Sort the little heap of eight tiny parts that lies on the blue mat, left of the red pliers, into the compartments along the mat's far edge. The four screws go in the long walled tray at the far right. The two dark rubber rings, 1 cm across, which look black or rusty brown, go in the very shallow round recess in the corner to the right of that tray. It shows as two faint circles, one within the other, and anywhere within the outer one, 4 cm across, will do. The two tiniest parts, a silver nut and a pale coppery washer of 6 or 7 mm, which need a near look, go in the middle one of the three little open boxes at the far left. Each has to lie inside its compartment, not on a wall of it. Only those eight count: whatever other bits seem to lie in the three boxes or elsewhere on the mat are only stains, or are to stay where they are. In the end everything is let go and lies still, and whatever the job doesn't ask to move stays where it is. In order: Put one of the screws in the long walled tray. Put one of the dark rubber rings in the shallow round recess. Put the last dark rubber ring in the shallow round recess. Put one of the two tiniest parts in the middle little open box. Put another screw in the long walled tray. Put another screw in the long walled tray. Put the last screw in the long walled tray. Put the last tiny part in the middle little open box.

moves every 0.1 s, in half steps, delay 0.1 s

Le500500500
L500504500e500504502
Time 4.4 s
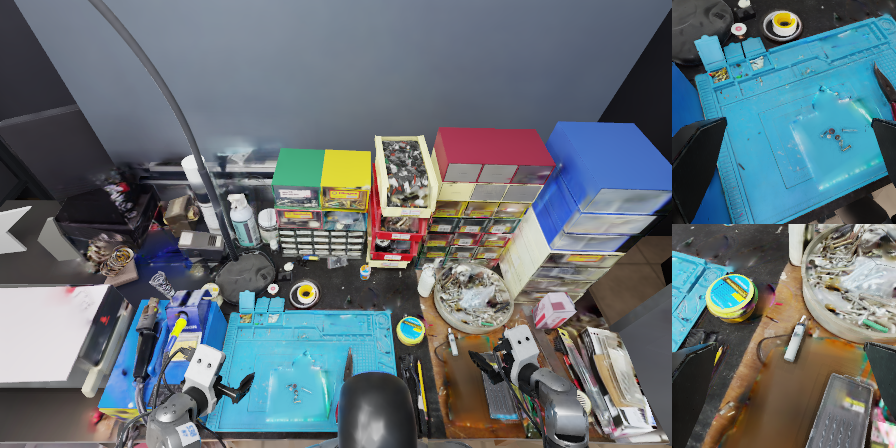C549 R586693327465557574592507538082e599686261 L451679310533562571592496461082e442674250

L500510502498502498500e498506502
L500516502e495510503
L501522504494504497500e495512505
L501524506494504497500e493516509
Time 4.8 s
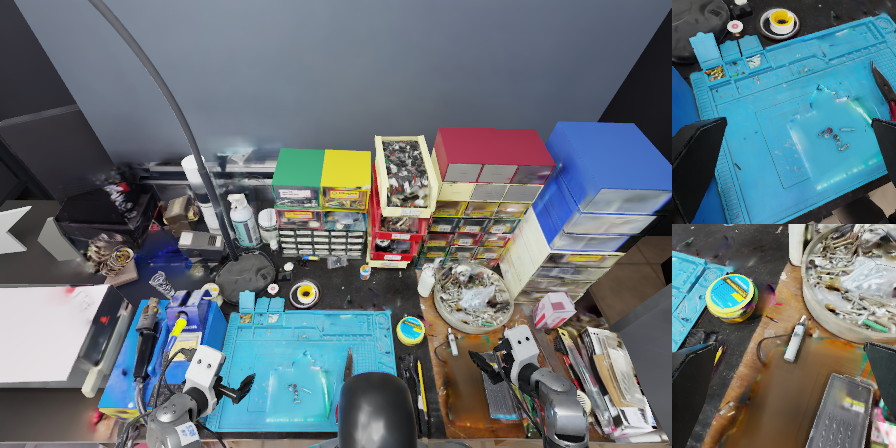C549 R586693327465557574592507538082e599686261 L451680310535561571592494460082e442675250

L503530507492506497500e492518511
L507534507492508497500e492522513
L509540509490510497500e492524515
L515544510490512497500e491524519
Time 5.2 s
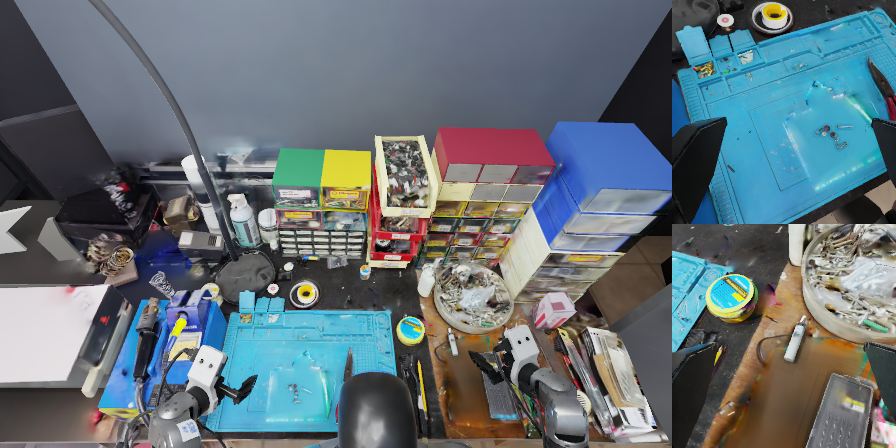C549 R586693327465557574592507538082e599686261 L452685311539562568590491457082e441679251

L518546513490514497500e491526521
L522546513488516498500e492524525
L526546514488520500500e492522529
L530546515487522504500e493520531
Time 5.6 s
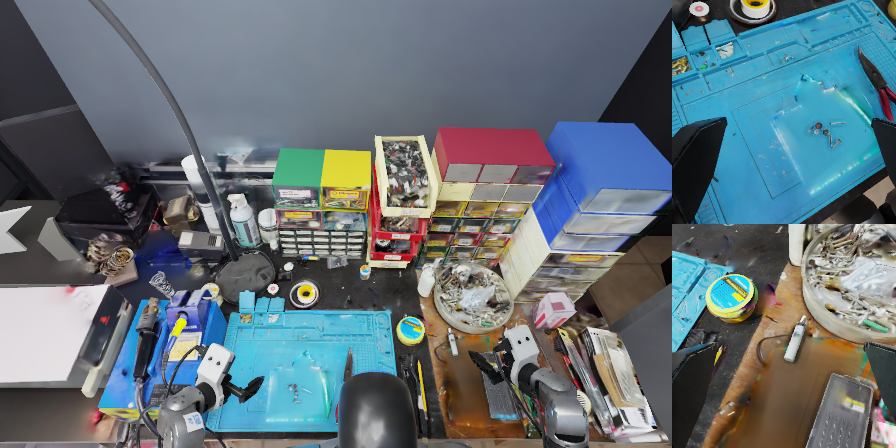C549 R586693327465557574592507538082e599686261 L455692313547563562586485450082e439684255

L532546513489524506500e493520533
L536544513489524508500e495516536
L537542511489526508500e494514538
L539542510488528512500e496510540
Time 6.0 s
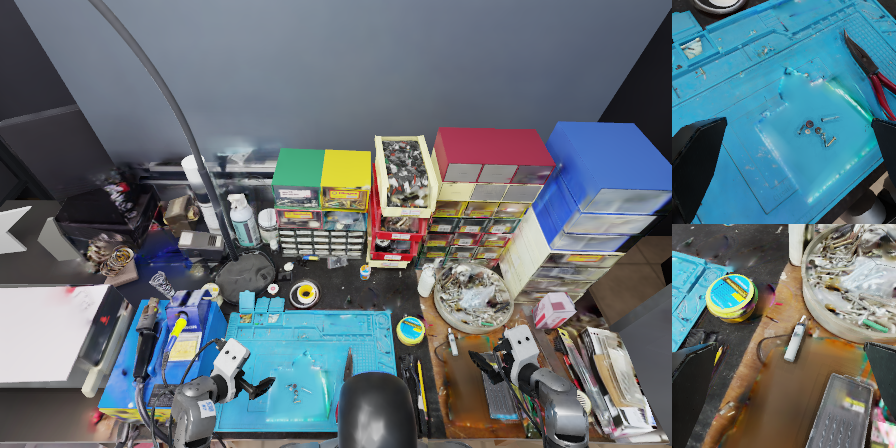C549 R586693327465557574592507538082e599686261 L461698315554566552578484440082e438688260

L539540508490528515500e498508540
L539538508491530517500e498504540
L538534506491530519500e500500538
L534532503493528521500e500496538
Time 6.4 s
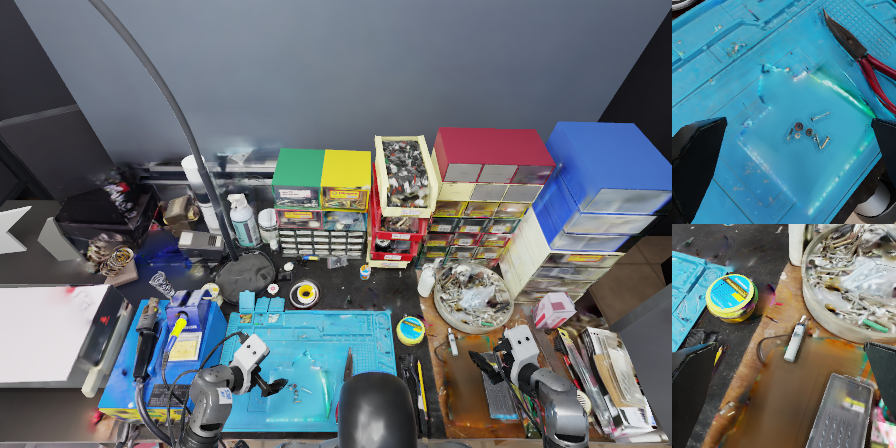C549 R586693327465557574592507538082e599686261 L468704317558571540568485428082e438690267

L530530500495528523500e503494537
L529528498494526525500e503492535
L522524499496526526500e503486535
L518524499496524526500e504484531
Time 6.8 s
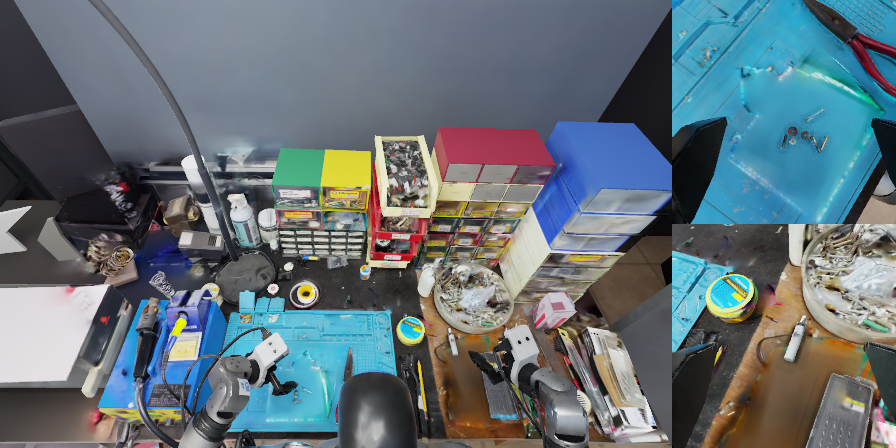C549 R586693327465557574592507538082e599686261 L474707318557577530557490419082e438690273

L512522498496522526500e504484527
L510518497498522528500e504482527
L507516497500518526500e505482523
L503516494500516526500e503482519
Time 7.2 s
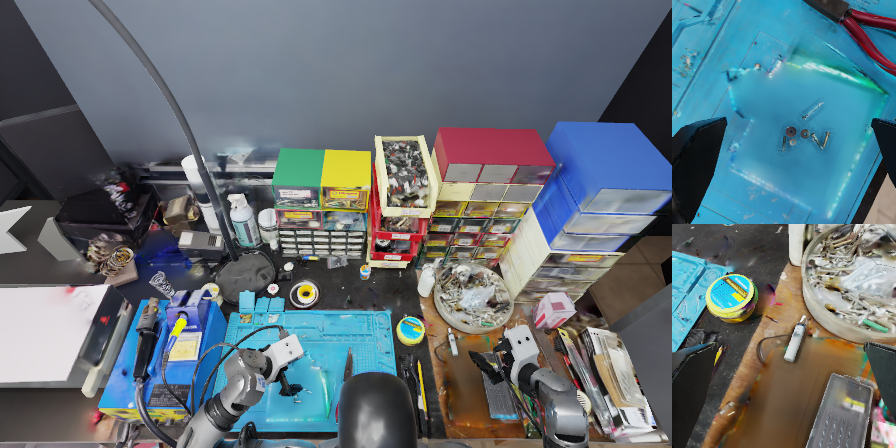C549 R586693327465557574592507538082e599686261 L478710317549585520544496410082e439688279

L501514494500514524500e504482515
L496510497501512522500e504482513
L494508497501510520500e504484511
L494506499501510520500e503484508
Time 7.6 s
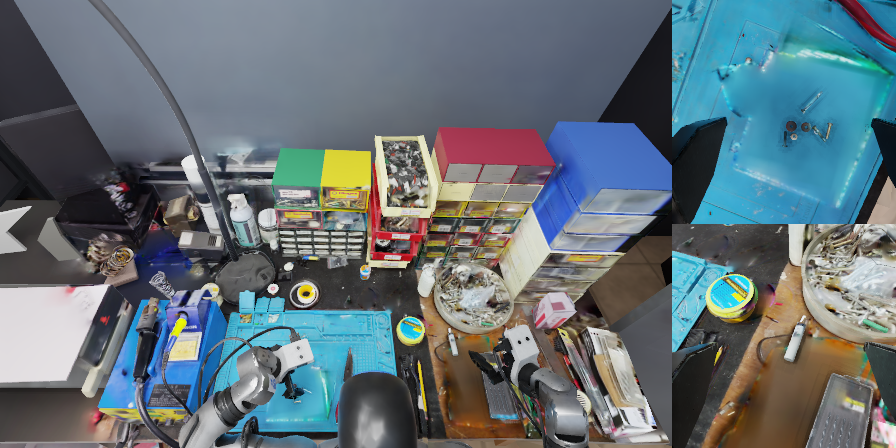C549 R586693327465557574592507538082e599686261 L479712316540590515536500407082e440685282

L494504499503510519500e503484508
L492504499502506514500e501488504
L492504501502504512500e502490502
L493496503505504509500e502490502
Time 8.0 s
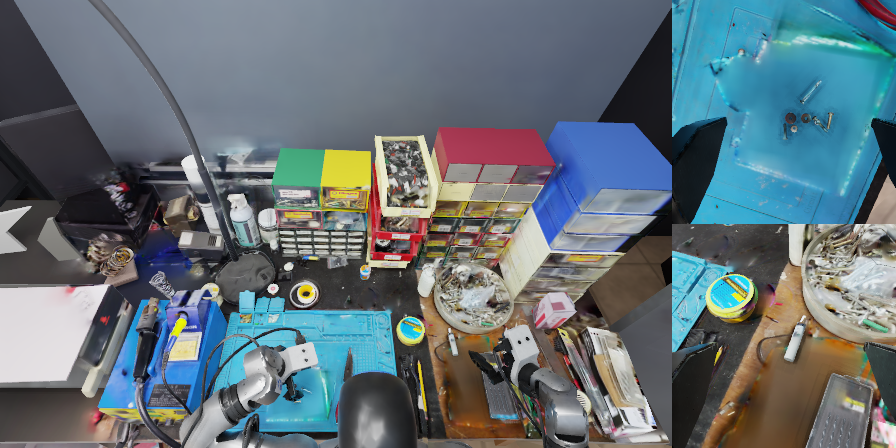C549 R586693327465557574592507538082e599686261 L478714316533594513530502405082e440684283

L495496503505502507500e502492500
L495496503505500505500e500494500
L495496505
L495494505
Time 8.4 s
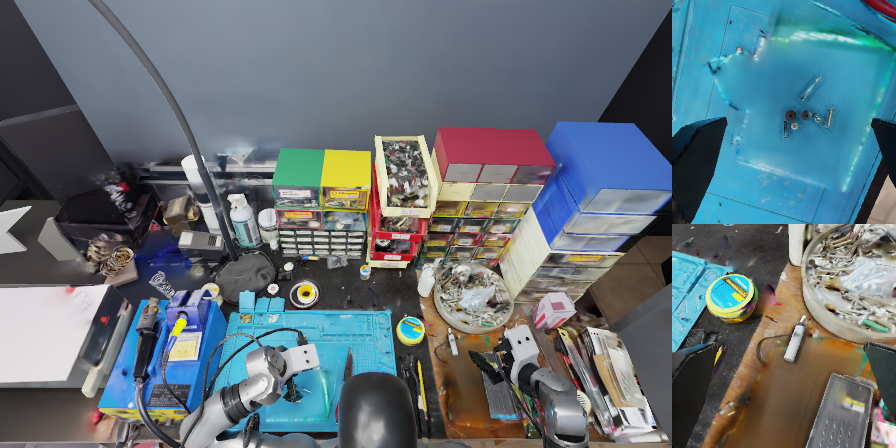C549 R586693327465557574592507538082e599686261 L478714315531594512528503404082e440683284

L497494504
L497496504
hold
hold
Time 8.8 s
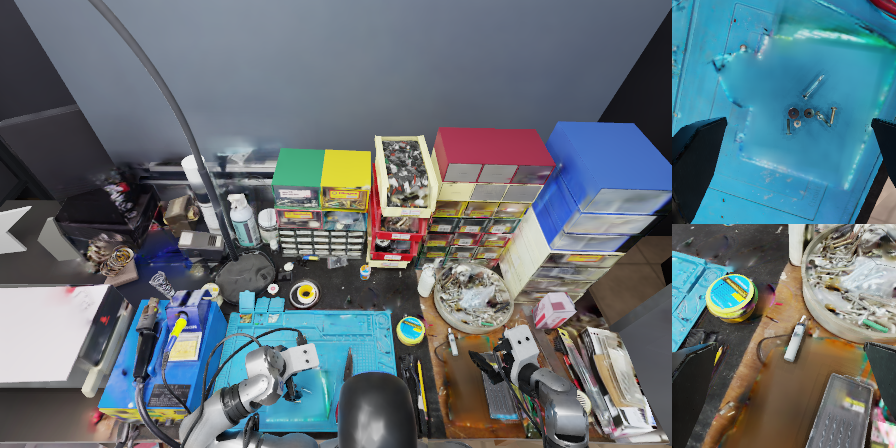C549 R586693327465557574592507538082e599686261 L478713316530594514529505404082e440683284

hold
hold
hold
L502508498499508506460
L507514497498518512460
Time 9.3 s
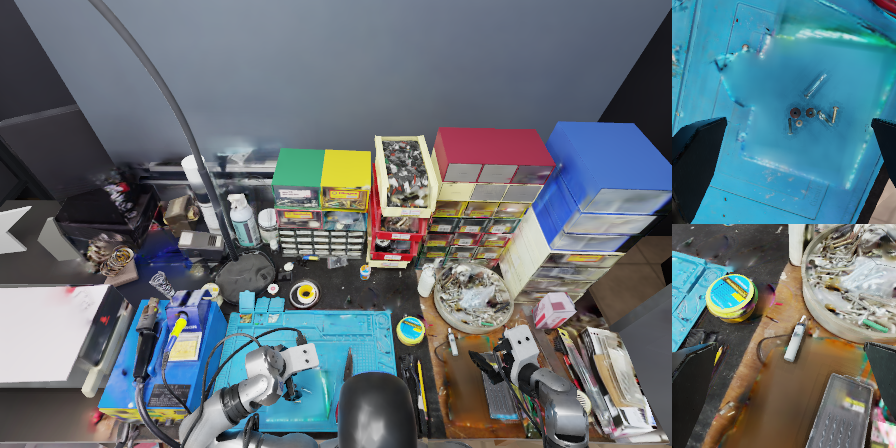C549 R586693327465557574592507538082e599686261 L478713316530594514528506404075e440682284

L509526495497532520460
L511536492494542525461
L514542490492548527473
L514544488492548527489e512492530
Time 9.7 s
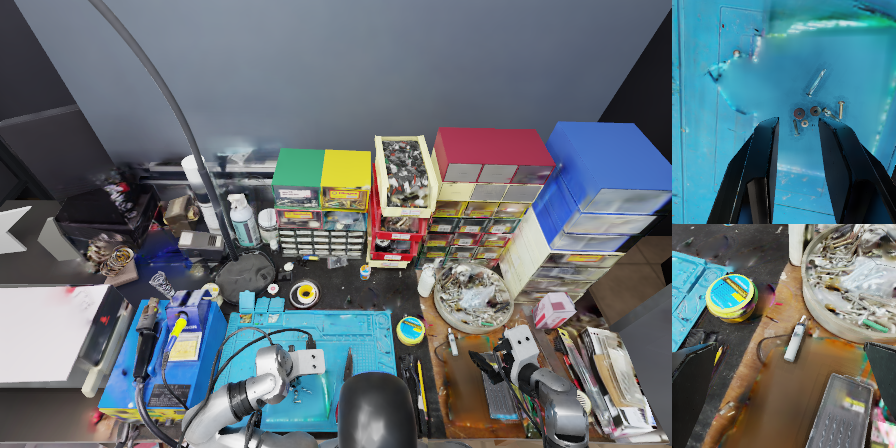C549 R586693327465557574592507538082e599686261 L479716316521597510509509401016e441681287

L510544487490548527500e514490530
L508546485488550527500
L508544487486544524500
L505534491489538519500
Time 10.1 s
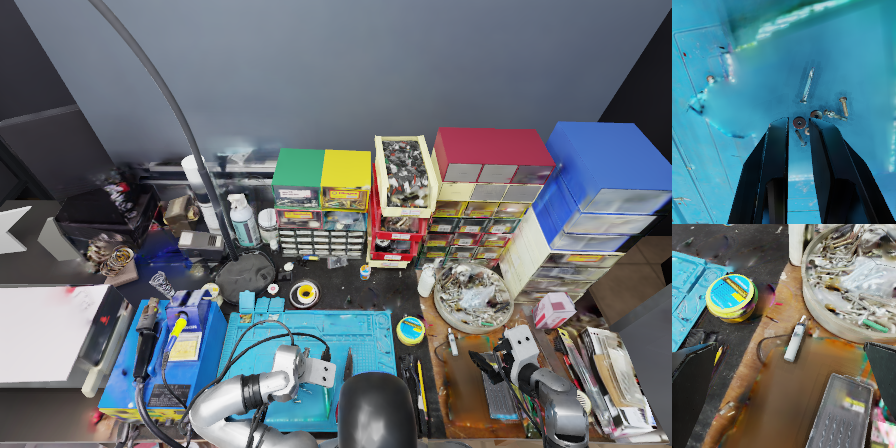C549 R586693327465557574592507538082e599686261 L481723315508600503480504402011e444680292

L503522494492526513500
L500514498495518509500e507486509
L502506498497512506500e507484507
L501506494495506503500
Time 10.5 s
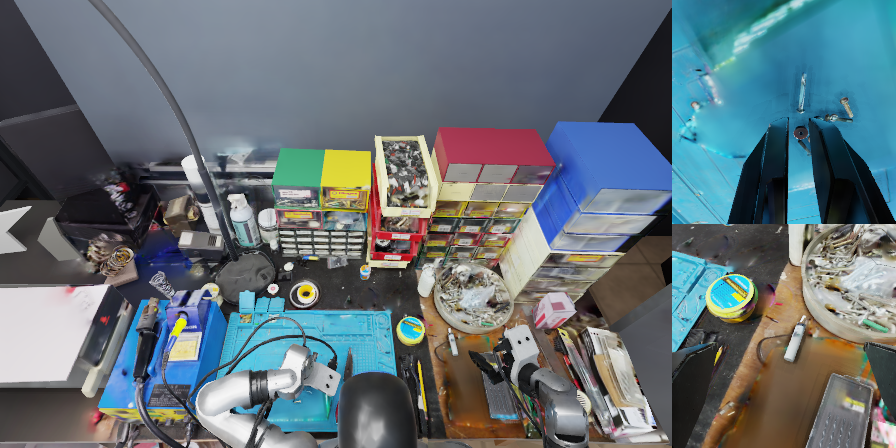C549 R586693327465557574592507538082e599686261 L482726316500600500465500406011e445681295

L501508490494502501500
L503502496
L503500496
L503500496
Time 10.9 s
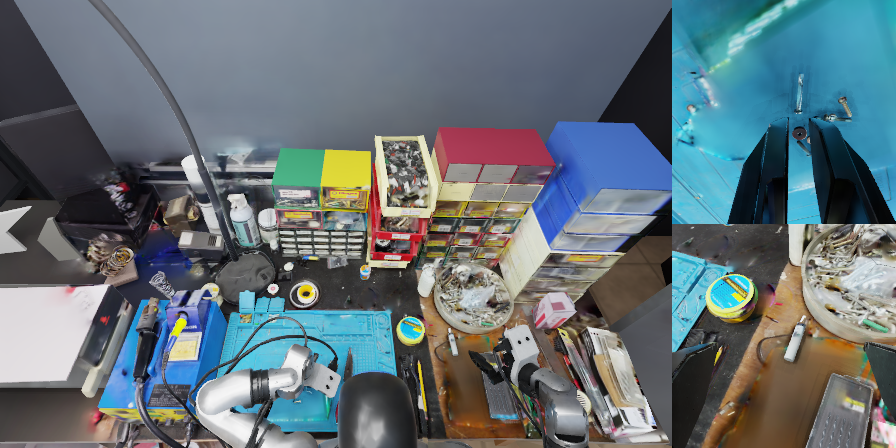C549 R586693327465557574592507538082e599686261 L481726315499600498464498407011e445679295

hold
hold
hold
L502506500
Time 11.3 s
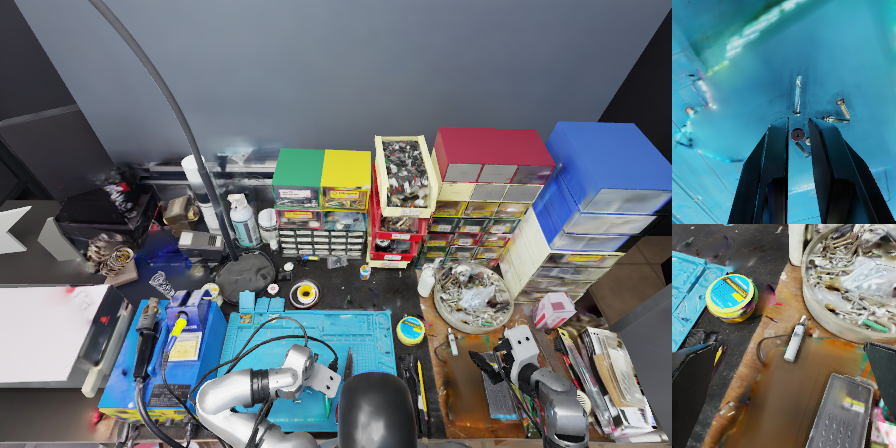C549 R586693327465557574592507538082e599686261 L482726315499600497464497407011e445679295

L500510500
L500514500
L498514500
L500512502
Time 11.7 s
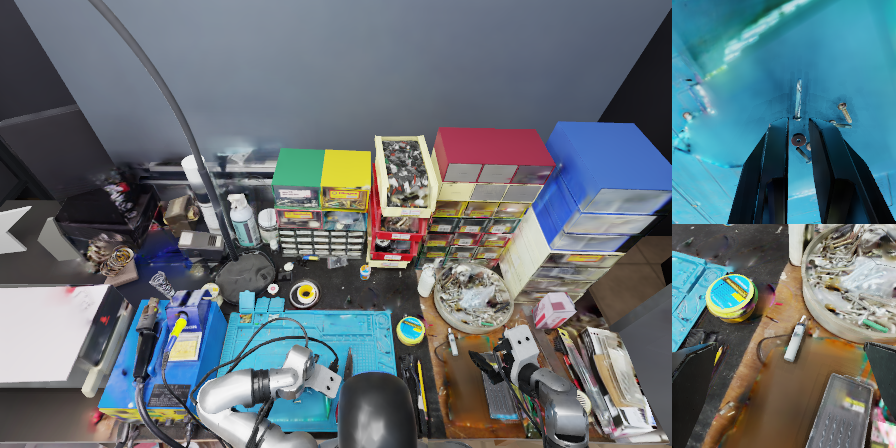C549 R586693327465557574592507538082e599686261 L482728315499600497464497407011e446680295

L500512502e500490498
L500514500e500490498
L497512495
L497512493
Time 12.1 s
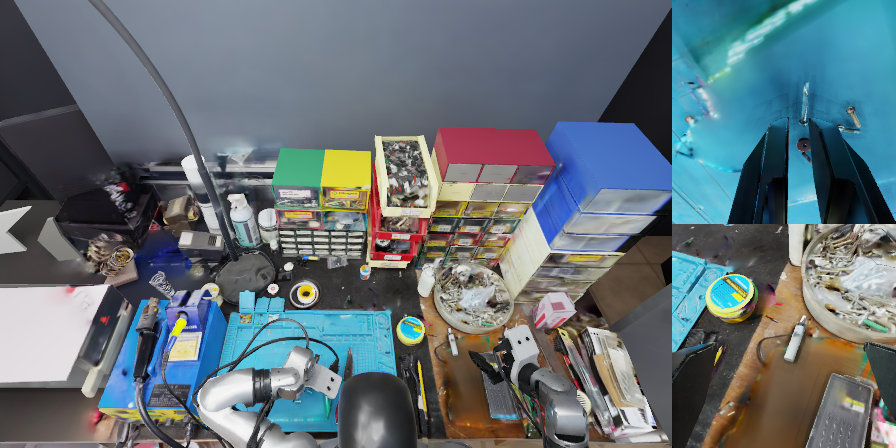C549 R586693327465557574592507538082e599686261 L482729315499600498463498407011e446679296

L498508498
L498510498
L498510498
L498510500
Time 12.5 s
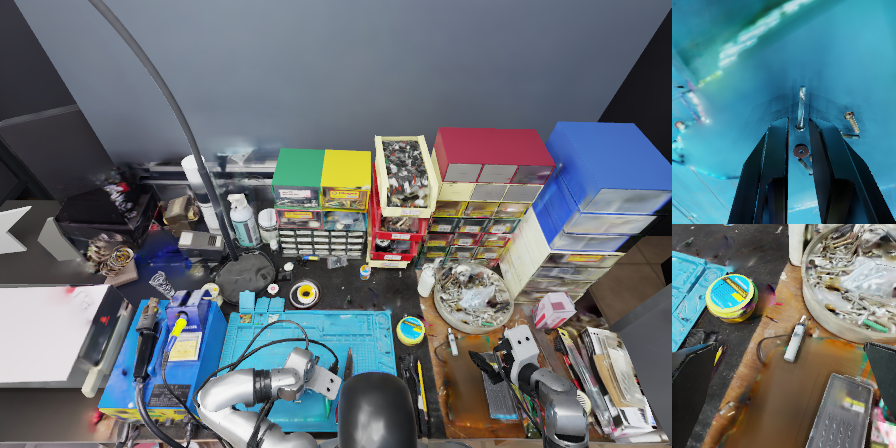C549 R586693327465557574592507538082e599686261 L482731315499600497464497407011e446679296

L500510500
L500510500
L500508500
L498508500
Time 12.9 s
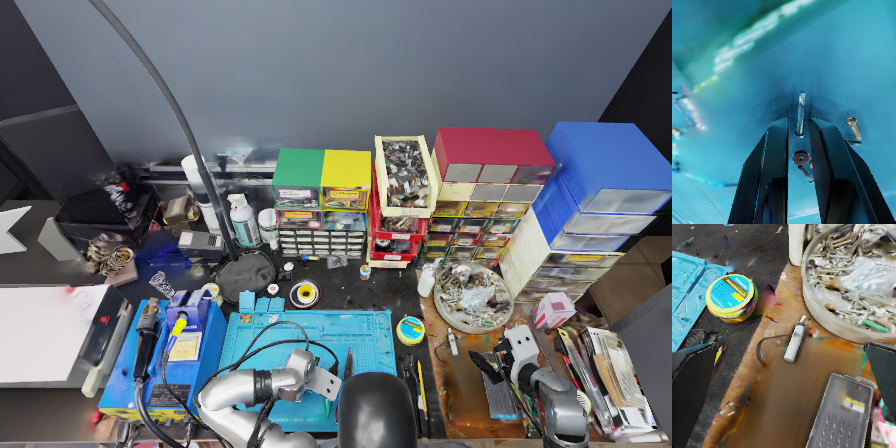C549 R586693327465557574592507538082e599686261 L482732315499600497464497407011e446680296

L498510500
L500500500
hold
L500498498
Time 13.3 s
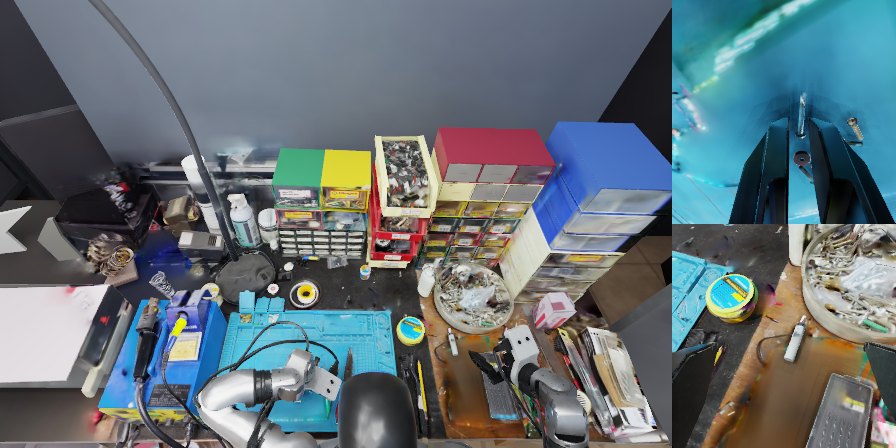C549 R586693327465557574592507538082e599686261 L482732315499600498463497407010e446680296

hold
L500500500
L502500500500500498500
L502500500500500498489
L500500500500500498489
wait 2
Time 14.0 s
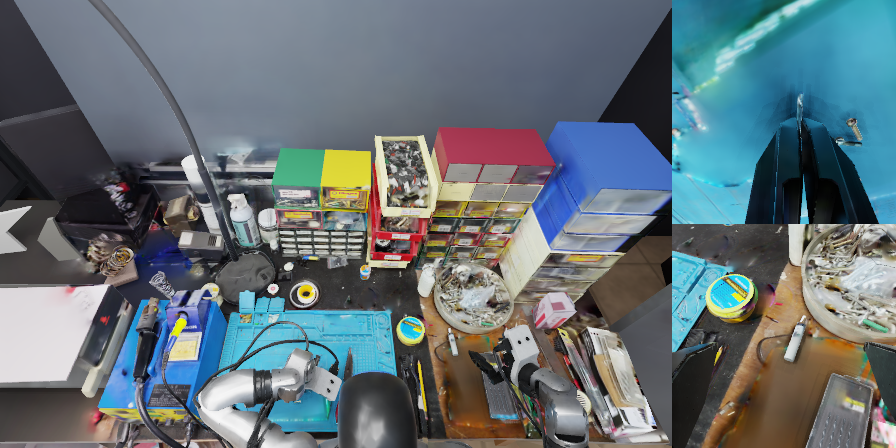C549 R586693327465557574592507538082e599686261 L482732315500600497464497407001e446680296

hold
hold
L500492500
L500482500
L505466509
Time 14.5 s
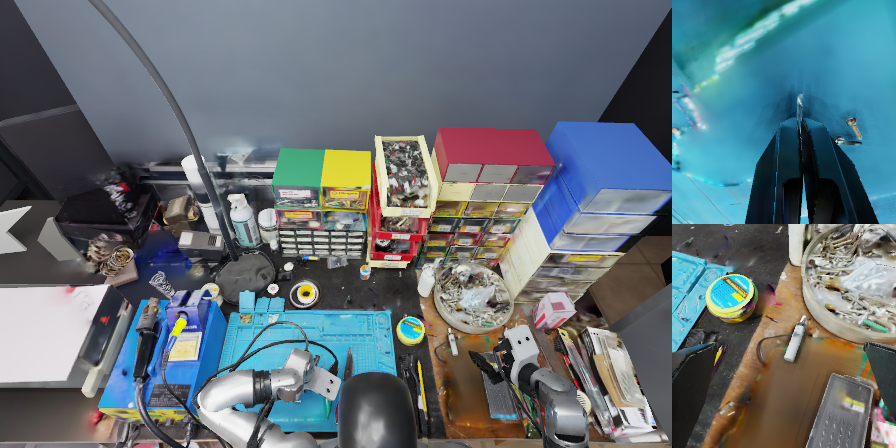C549 R586693327465557574592507538082e599686261 L482732315500600498464498407001e446680296

L509452520
L510464516
L505484507
hold
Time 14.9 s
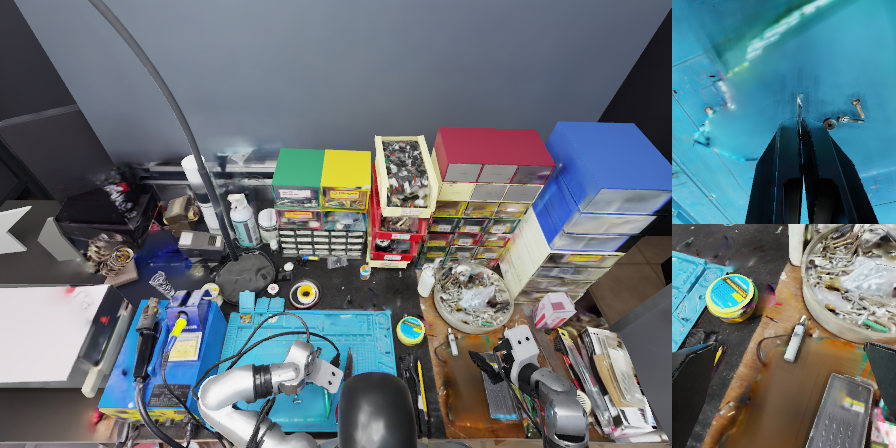C549 R586693327465557574592507538082e599686261 L483726317500600498464498407001e447677296

hold
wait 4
L509488524504498499499
L516478543506498499499
L527478579510496497499
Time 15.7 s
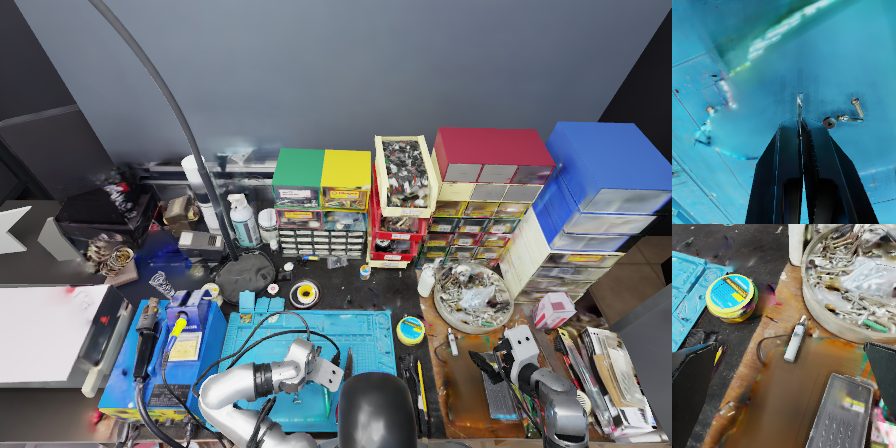C549 R586693327465557574592507538082e599686261 L484724319500600498464498407001e448677298

L532482602512494498499
L535490618514492498499e553488552
L535494622516490498499e558488549
L533504622514490498499
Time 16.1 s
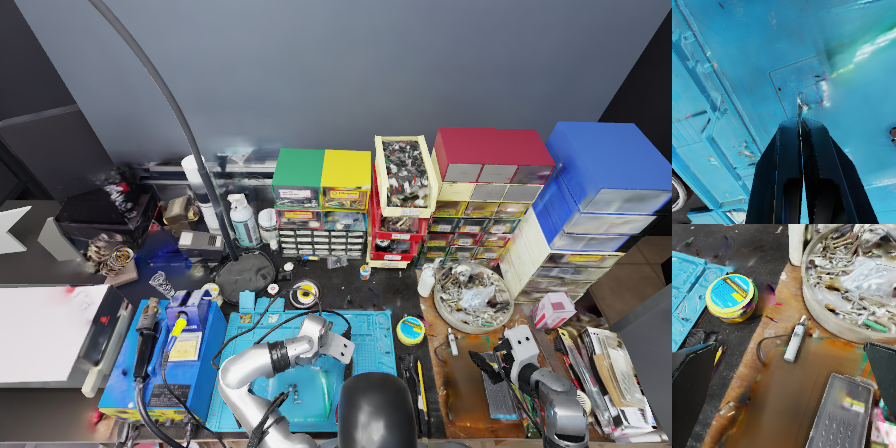C549 R586693327465557574592507538082e599686261 L491722335502600505465506406001e456677306

L533510620513490496499
L525518607515490496499
L516530585512492498499
L504534553508494499499
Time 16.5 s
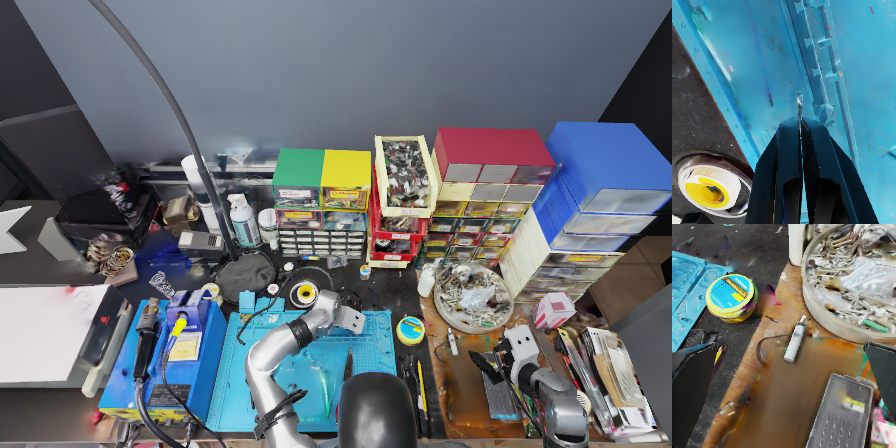C549 R586693327465557574592507538082e599686261 L498725354504599512469512406001e467678314

L501532533506498501499
L496522516
L499514508
L497504506502500500517
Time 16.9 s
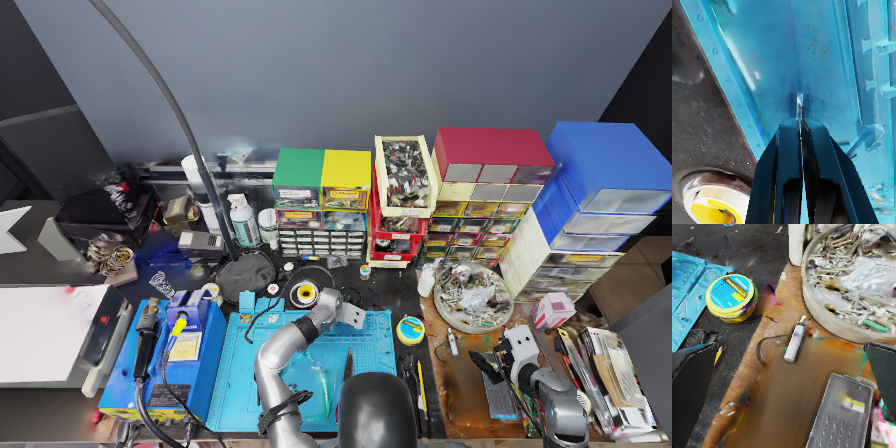C549 R586693327465557574592507538082e599686261 L499731359504599514471514405001e470682316

L499500506502500500517
L499498504502500500512
hold
hold
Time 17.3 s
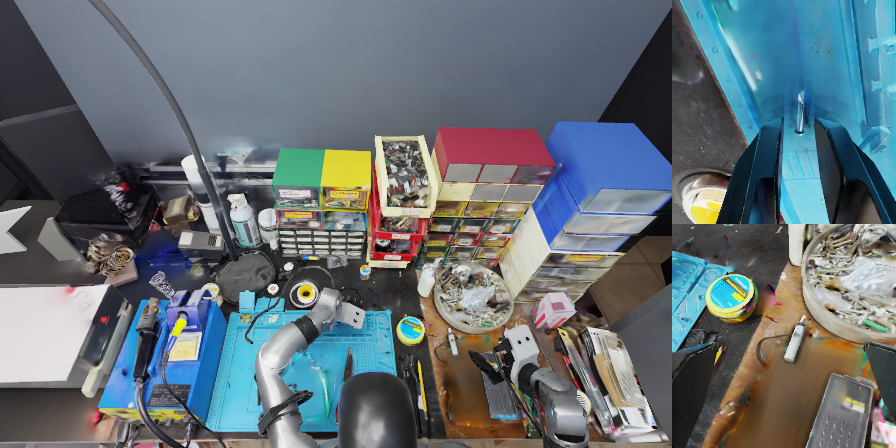C549 R586693327465557574592507538082e599686261 L498731359504599514471515405017e470682315

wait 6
L495476493500502500500
L492454485500504500500
L479448450495522503500
L470456417491536507500
L461474391487550508500
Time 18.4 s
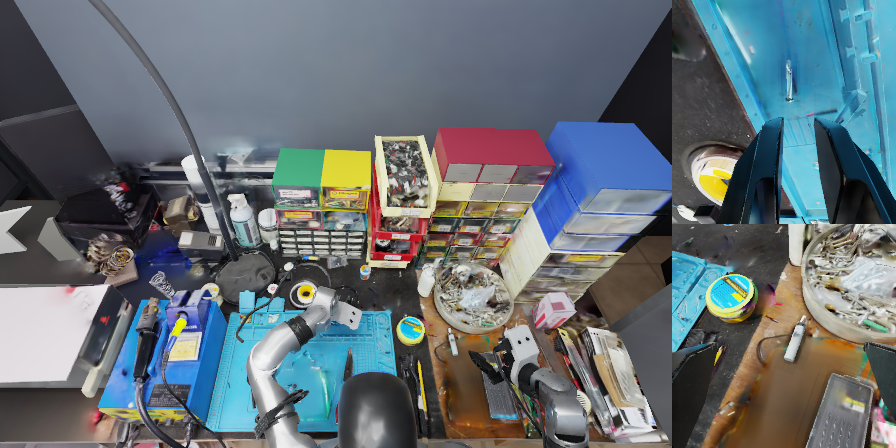C549 R586693327465557574592507538082e599686261 L494724355502599515466514407017e465678313

L464488384487556508500
L465498380487556506500
L463500379487556506500
L463504379485556504500e445486419
